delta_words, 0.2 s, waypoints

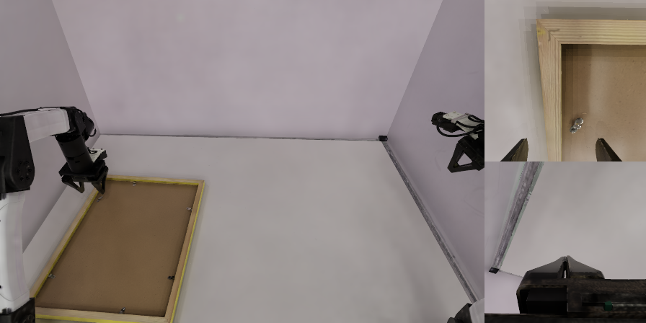R 479 431 489, -17 95 28, -87 -1 -49, 0. L -436 639 608, 0 100 -2, 100 0 -6, 59. Camera 688, 1 65 76, 100 -1 0

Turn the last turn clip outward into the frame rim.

R right 0 L right 1 up 1 away 1 tipaway 0 open 1
